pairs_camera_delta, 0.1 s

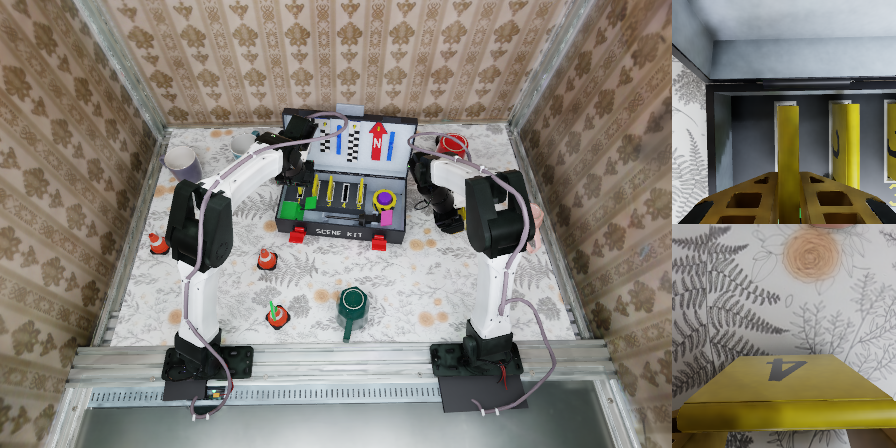R 326 -18 1018, 57 40 71, 1 87 -50, 55. L -98 -120 1001, 6 12 99, 99 10 -7, 7. Camera 901, -1 -51 -86

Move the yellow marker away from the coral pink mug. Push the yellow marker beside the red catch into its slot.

R: position x=+0 y=+0 z=+0 grip=-10 | L: position x=-1 y=+1 z=-1 rotation rx=+0.0 ry=-0.2 rz=+0.0 grip=-7
